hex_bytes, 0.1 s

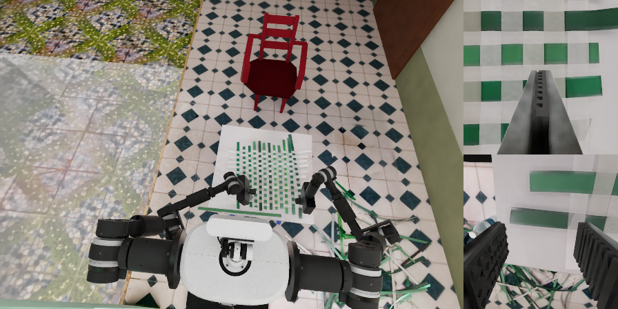R 421 1393 481, -1 99 -13, 5 13 99, 44. L 144 1434 553, 44 90 -2, -4 0 -100, 0. Camera 1465, 2 87 50, 100 -3 0

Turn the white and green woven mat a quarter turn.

8008008008008008006F87F0803813800800800FE7
